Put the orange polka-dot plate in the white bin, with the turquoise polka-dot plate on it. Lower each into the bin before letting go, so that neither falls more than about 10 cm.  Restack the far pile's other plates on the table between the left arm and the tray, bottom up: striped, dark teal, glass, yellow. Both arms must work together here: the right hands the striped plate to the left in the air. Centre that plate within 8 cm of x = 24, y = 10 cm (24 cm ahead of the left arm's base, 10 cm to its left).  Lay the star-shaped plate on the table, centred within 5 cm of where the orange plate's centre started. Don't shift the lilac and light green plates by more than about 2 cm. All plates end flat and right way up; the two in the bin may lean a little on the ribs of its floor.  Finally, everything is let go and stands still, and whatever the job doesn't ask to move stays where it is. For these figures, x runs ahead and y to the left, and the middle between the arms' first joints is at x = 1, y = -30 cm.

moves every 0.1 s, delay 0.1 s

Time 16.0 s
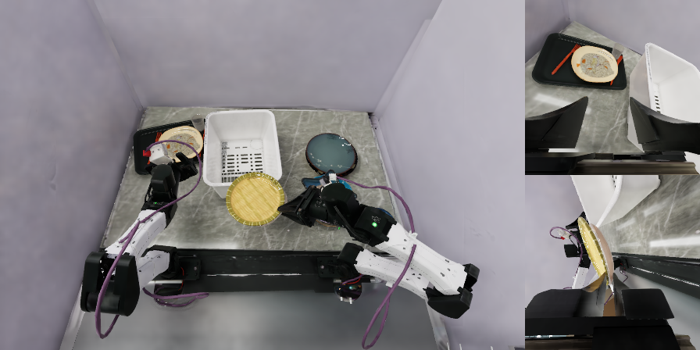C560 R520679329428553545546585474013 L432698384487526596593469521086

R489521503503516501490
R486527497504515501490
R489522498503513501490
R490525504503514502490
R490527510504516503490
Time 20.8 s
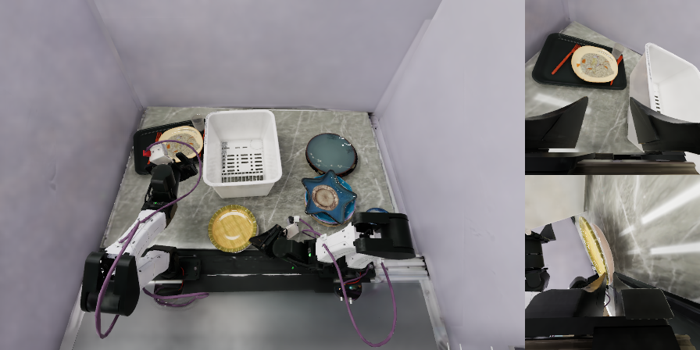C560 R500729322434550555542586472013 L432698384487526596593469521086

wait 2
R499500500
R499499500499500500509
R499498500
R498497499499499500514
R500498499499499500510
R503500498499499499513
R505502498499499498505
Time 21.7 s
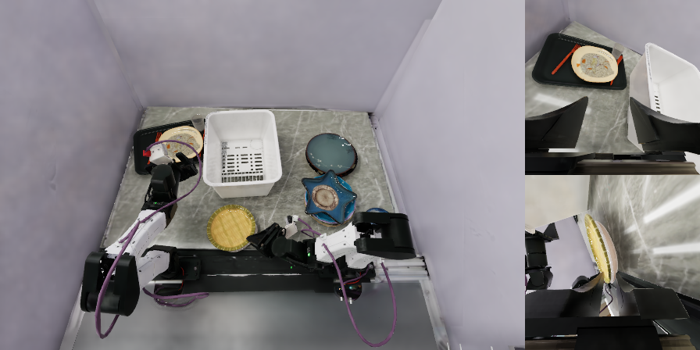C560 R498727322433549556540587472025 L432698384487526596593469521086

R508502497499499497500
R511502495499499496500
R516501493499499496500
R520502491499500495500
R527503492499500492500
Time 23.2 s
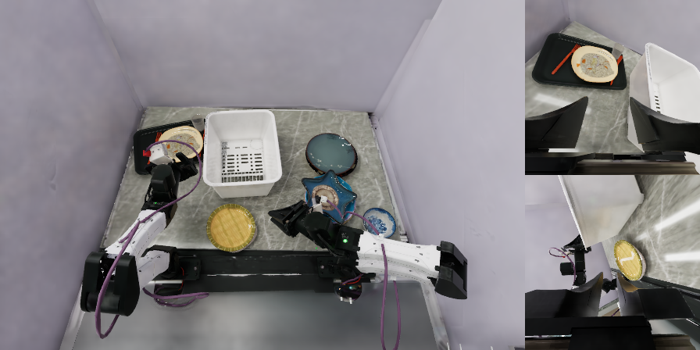C560 R518703337436541565529591471029 L432698384487526596593469521086

R527520510495494487500
R523517505495492489500
R523519503495491490500
R531520511494493490500
R524518507495494491500
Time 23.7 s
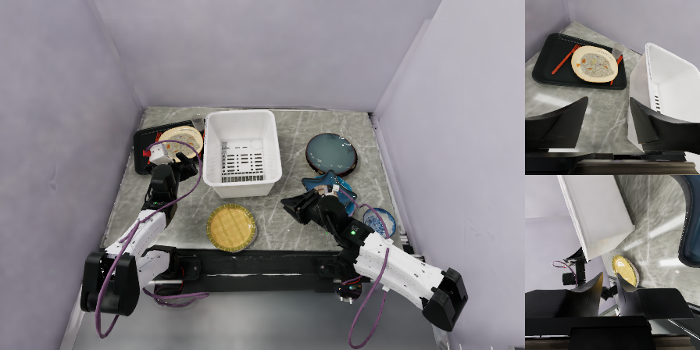C560 R530703348442544569533590470029 L432698384487526596593469521086

R520515503495491493500
R520516502494491493500
R529517509493493494500
R523517505493494494500
R519516501493491496500
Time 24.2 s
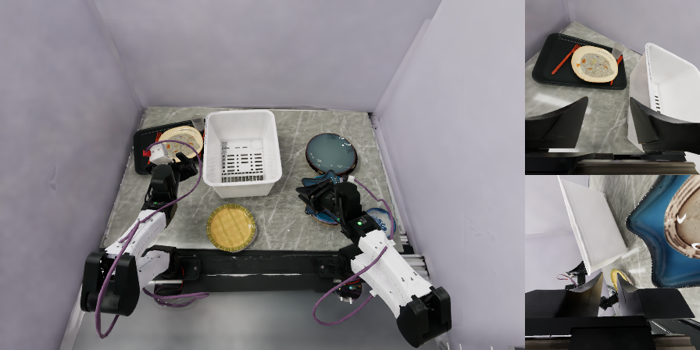C560 R544702359450546574535588469029 L432698384487526596593469521086

R519515500494491496500
R527513506494493497500
R521513502495494497500
R518512500495492498500
R519512500495492499500
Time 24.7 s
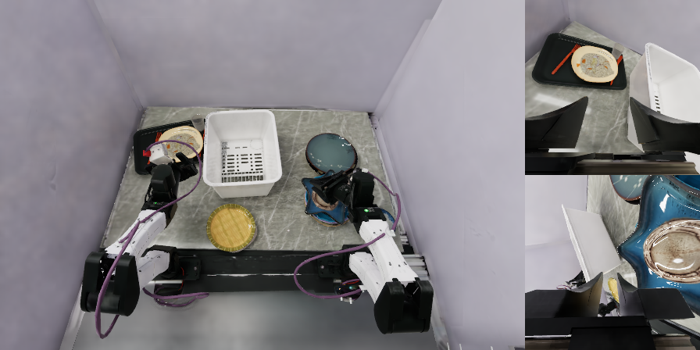C560 R556704367455550574538586466029 L432698384487526596593469521086

R528509505496495499500
R521508503496495500500
R519510500496494500500
R519511500496493501500
R528507504497495501500
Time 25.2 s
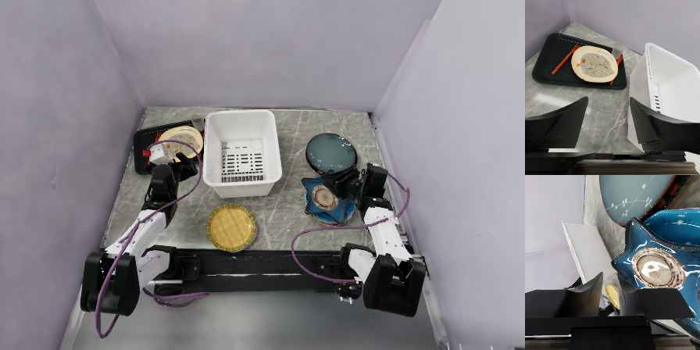C560 R568705373459552575540584464029 L432698384487526596593469521086

R521507502497496502500
R519509500497495502500
R518509499497494502500
R527509504497496502500
R521508501497496503500
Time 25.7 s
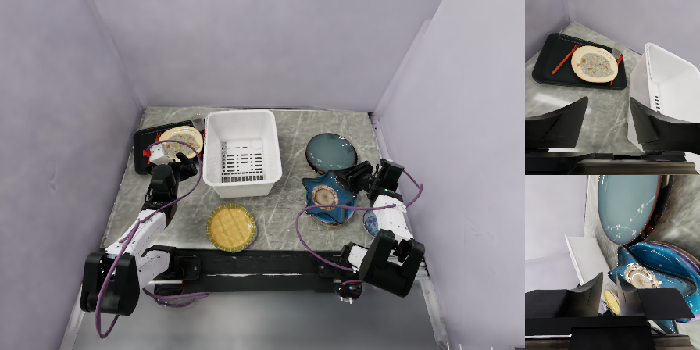C560 R582705379464552577541583463029 L432698384487526596593469521086

R518510500497496503500
R518511501497496503500
R526512505497497503500
R518511502497497504500
R516513505498497504500
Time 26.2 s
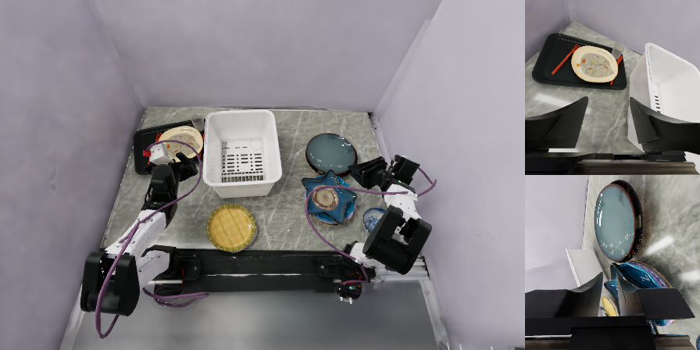C560 R596707385469554578541582460029 L432698384487526596593469521086

R514516508499496504500
R519517514500497504500
R513514508500497504500
R506514508500497503500
R499514508501496503500
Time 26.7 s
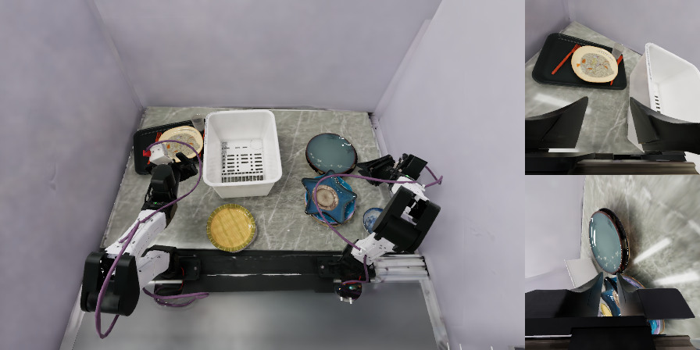C560 R606712391472555579540581457029 L432698384487526596593469521086

R499516511501496503500
R498518509500497504500
R495513504499497504500
R492510503499497504500
R490510502499497504500
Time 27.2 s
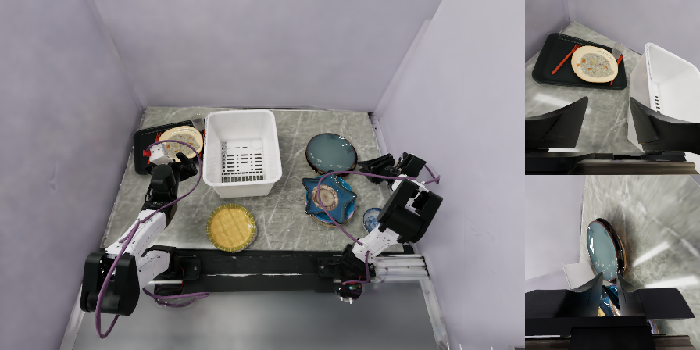C560 R609716395473554580542581459029 L432698384487526596593469521086

R488512502498497505500
R488515500497498505500
R488515499496498505500
R488515498496498505500
R487515497496498506500
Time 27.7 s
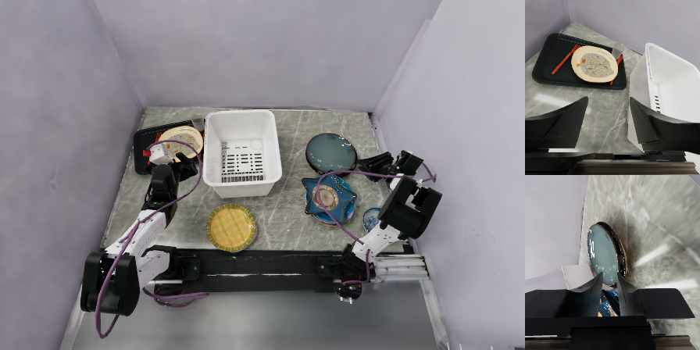C560 R609717398474553581543581461029 L432698384487526596593469521086

R487514495496497506500
R488512494496497506500
R488511492496497506500
R488511492496497506500
R488511492496497506500
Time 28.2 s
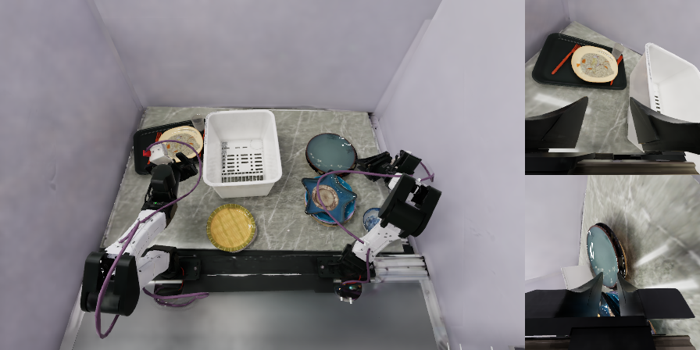C560 R609718399474552581543582461029 L432698384487526596593469521086

R488511491496497506500
R488510491496497506500
R489508492496497505500
R490507492497498505500
R491507492497498504500
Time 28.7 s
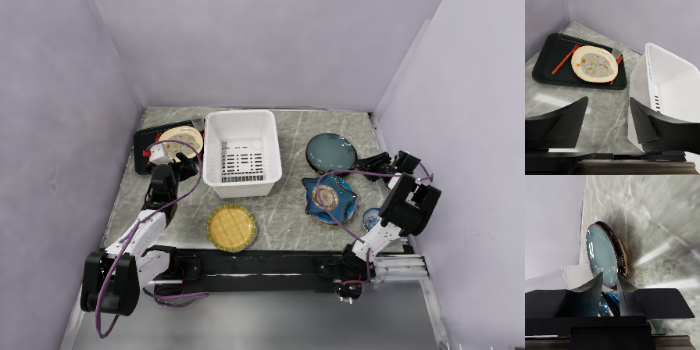C560 R608719399472553580542582461029 L432698384487526596593469521086

R494506494497499503500
R497503497
hold
hold
R502498501
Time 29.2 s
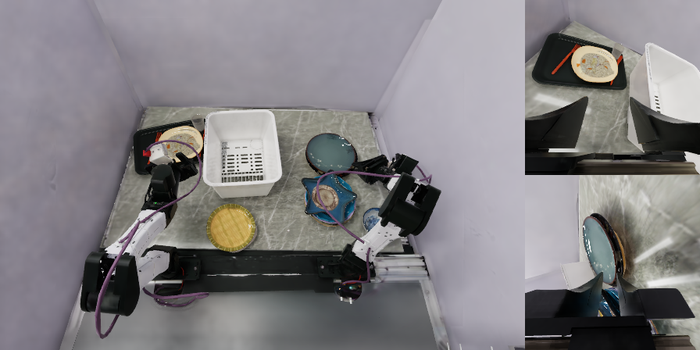C560 R605721397469554578539582459029 L432698384487526596593469521086

R502498501
R502498501
R502498502
R502498502
R502498502
R502498501
R502498501
R500500502502500499500
R499501503
R497503504503500500500
R496506505504500500500
R494508505505500500500
R494508503504500501500
R494506503504500500500
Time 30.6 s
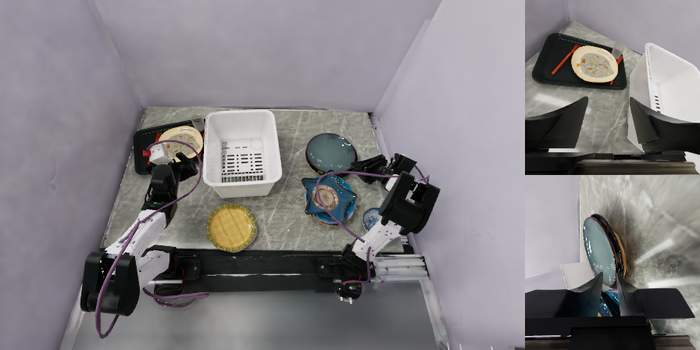C560 R605723398469553579539583460029 L432698384487526596593469521086

R496504504505500500500
R496503503504500500500
R497503501
R497502500
R498501500
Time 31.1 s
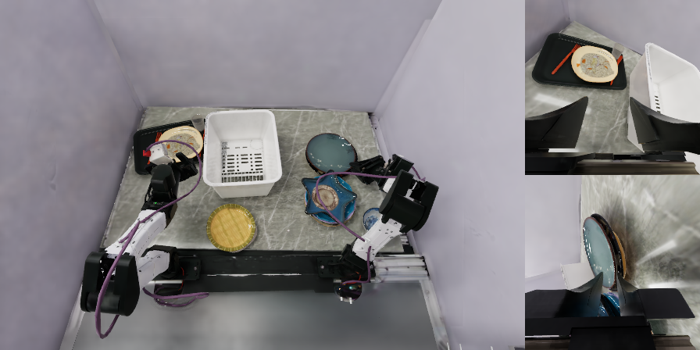C560 R604724399469550581538584462029 L432698384487526596593469521086

R497502499
R497502499
R497502499
R498501499
hold
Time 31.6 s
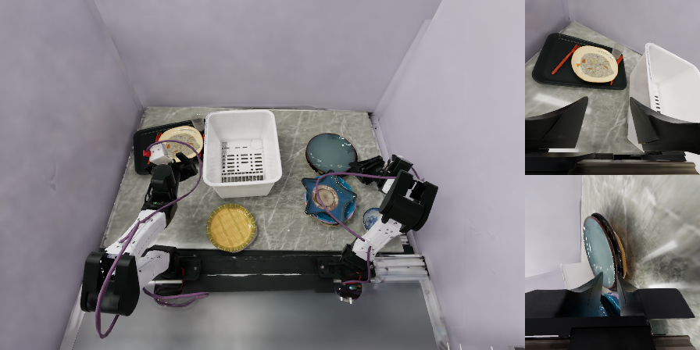C560 R603724399469549581538585463029 L432698384487526596593469521086

hold
hold
hold
R500501501
R499502501
R497503503
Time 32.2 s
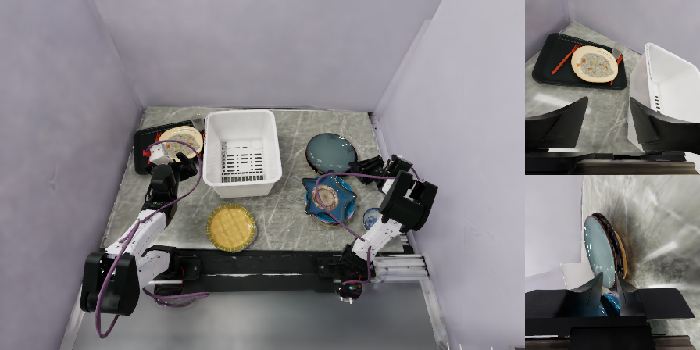C560 R603724399469549581538585464029 L432698384487526596593469521086

R496504505
R494505507
R495506507
R497504506
R499503507
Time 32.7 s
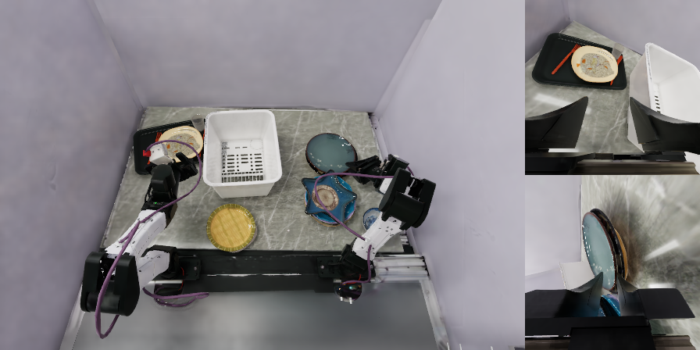C560 R600726401466549580538585464029 L432698384487526596593469521086

R500503508500503498500
R500503508500502498500
R500502508500502498500
R500502507
R500501507
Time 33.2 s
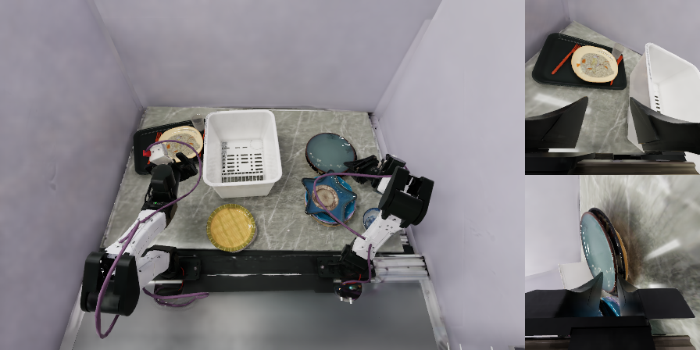C560 R599727402466549581537585464029 L432698384487526596593469521086

R501501506
R502501505
R503501505500502498500
R503500505500502498500
R503500505
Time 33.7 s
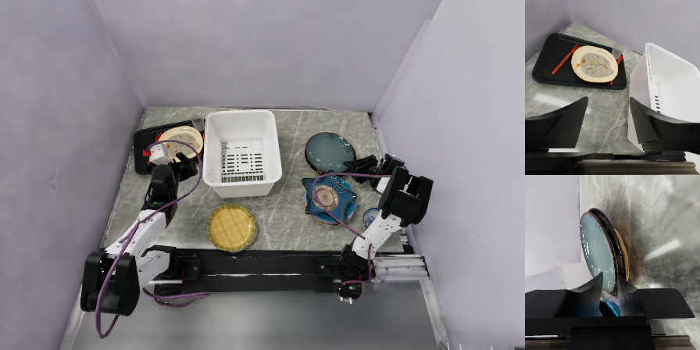C560 R599727402467549581537585464029 L432698384487526596593469521086

R502500504
R502500503
R503500502
R502500502
R502499501
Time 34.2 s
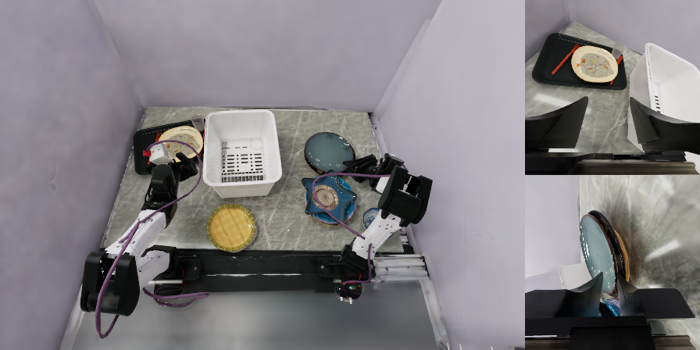C560 R599727403468549581538585463029 L432698384487526596593469521086

hold
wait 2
R501500500
hold
R502502499500500500484
R502504498500500500484
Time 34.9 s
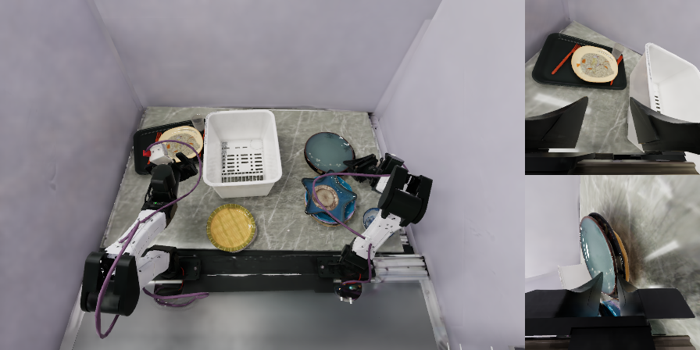C560 R599727403469549581538585463028 L432698384487526596593469521086

R502504498500500500481
R501502498501499500492
R501497498502499500489
R500494499503498500495
R500486501502498500495
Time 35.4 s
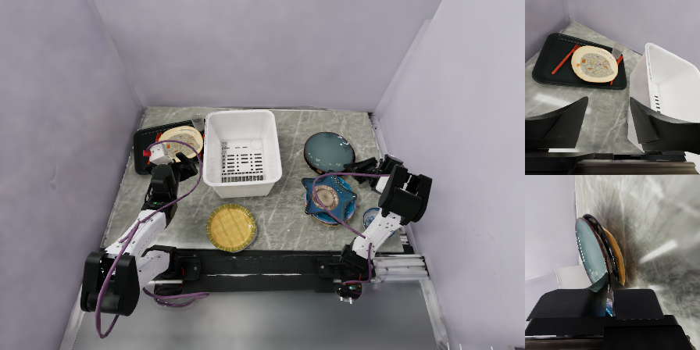C560 R600730403470551580538584461006 L432698384487526596593469521086

R500478503502498500495
R501466505502498500495
R501455506503499500495
R501452506505499500495
R501451506506499500495
